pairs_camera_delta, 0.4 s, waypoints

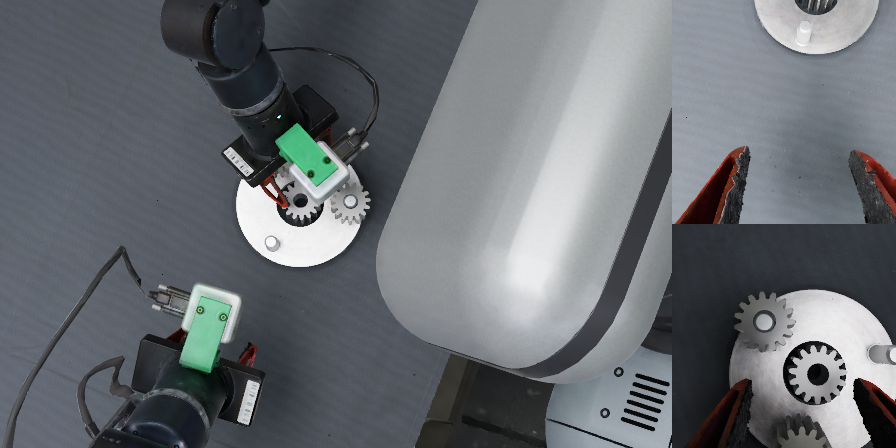R -30 -45 918, 30 50 81, -76 64 -11, 51. L -110 114 843, 14 -29 95, 96 29 -5, 51. Camera 960, 0 -17 -99

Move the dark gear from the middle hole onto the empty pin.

R: position x=-5 y=+13 z=+2 rotation rx=+0.5 ry=-1.3 rz=-6.8 grip=-1 | L: position x=+0 y=+0 z=+0 rotation rx=+0.0 ry=-0.1 rz=-0.1 grip=+1
